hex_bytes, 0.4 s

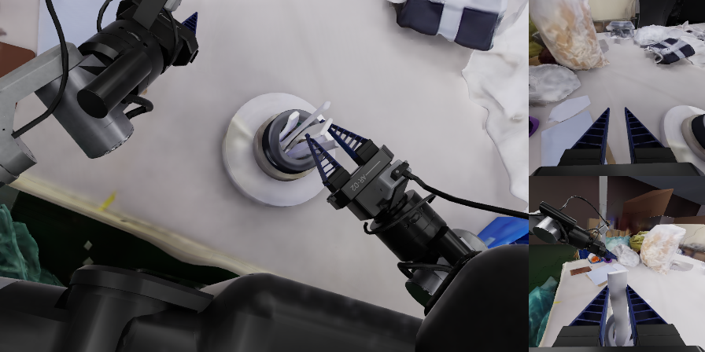R 256 568 161, -69 9 72, 72 -10 69, 31. L 56 628 363, 48 44 76, 85 0 -53, 30. Camera 849, 28 95 15, 96 -29 0

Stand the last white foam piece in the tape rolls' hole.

7387EF80D800800800C35800800800800800800B48
